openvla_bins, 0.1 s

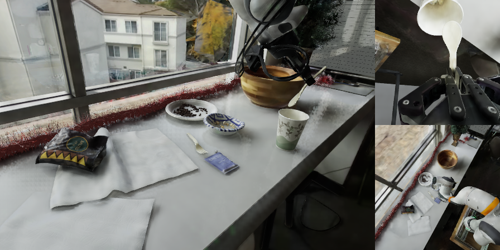R 352 -130 648, 69 66 30, 10 -50 86, 10. Camera 384, 3 -89 -45

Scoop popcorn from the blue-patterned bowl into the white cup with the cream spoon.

122 128 134 130 125 142 0
